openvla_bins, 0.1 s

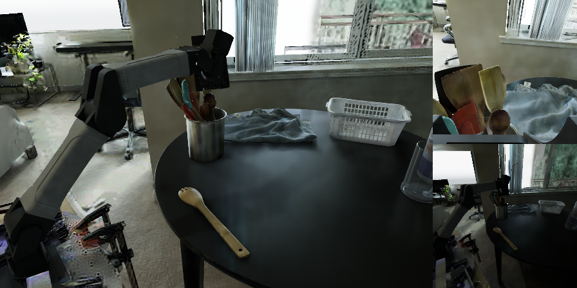R -15 -181 937, -5 -15 99, 99 -12 4, 52. Camera 518, -2 -89 -46

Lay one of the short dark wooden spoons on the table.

127 130 133 127 128 126 178
